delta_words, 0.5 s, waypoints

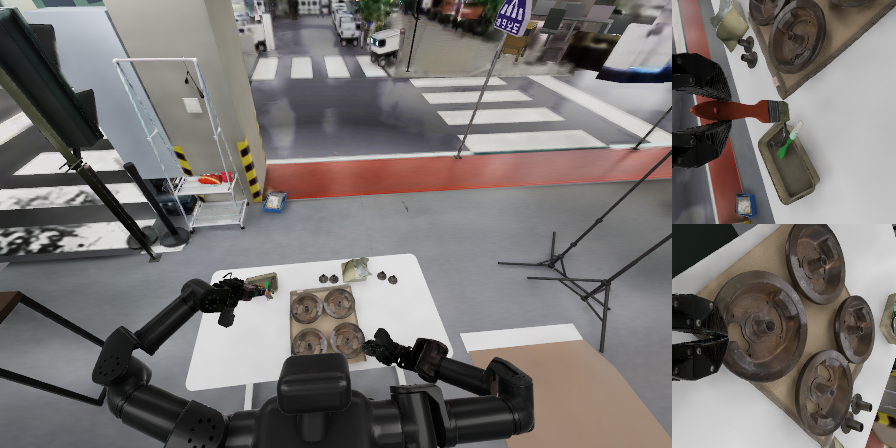R 133 1215 403, -56 71 42, 60 0 80, 0. L -327 1035 587, 25 80 54, -93 3 38, 22. Camera 1278, 0 73 69, 100 0 0

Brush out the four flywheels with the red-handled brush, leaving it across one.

R left 2 up 4 away 2 tipaway 1 L left 87 up 2 away 113 tipnear 7 ccw 9 tipleft 2 close 22
